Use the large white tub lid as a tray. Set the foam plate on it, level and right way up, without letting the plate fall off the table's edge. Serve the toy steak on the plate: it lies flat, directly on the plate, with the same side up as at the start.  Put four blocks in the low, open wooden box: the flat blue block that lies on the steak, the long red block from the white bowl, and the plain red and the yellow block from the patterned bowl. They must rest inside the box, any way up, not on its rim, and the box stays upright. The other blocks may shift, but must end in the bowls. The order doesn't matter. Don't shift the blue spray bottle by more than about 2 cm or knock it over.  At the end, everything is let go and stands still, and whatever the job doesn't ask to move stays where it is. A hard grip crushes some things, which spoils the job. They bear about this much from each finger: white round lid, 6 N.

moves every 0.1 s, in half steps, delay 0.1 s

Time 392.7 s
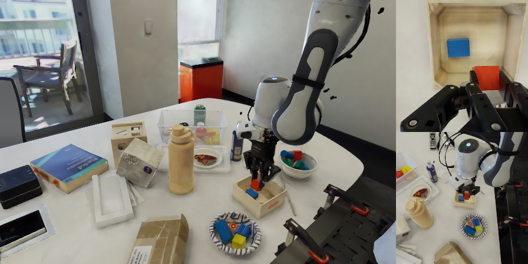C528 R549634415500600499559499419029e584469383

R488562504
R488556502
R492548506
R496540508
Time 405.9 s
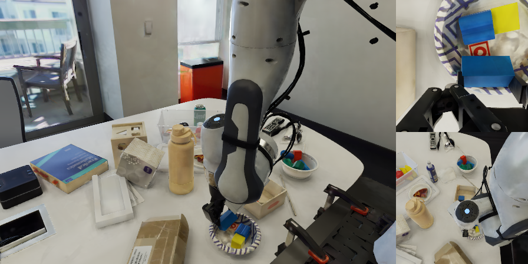C528 R521645389513599511428517432061e541480349

R496498498498500498507
hold
hold
hold
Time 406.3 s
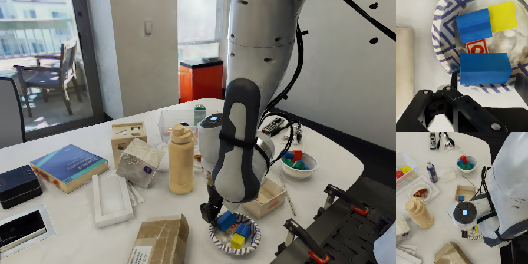C528 R520645389514598511428517432072e541480349

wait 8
R500480500
R500462500
R504450494500504502500
R510442490500510502500
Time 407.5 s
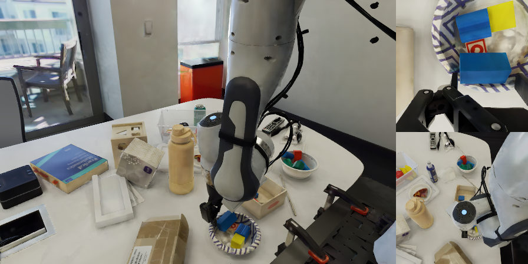C528 R519644389514599510428517433072e542479349

R518450486500528502473
R522460482498546504473
R526468474498568506476
R530474464496586508485
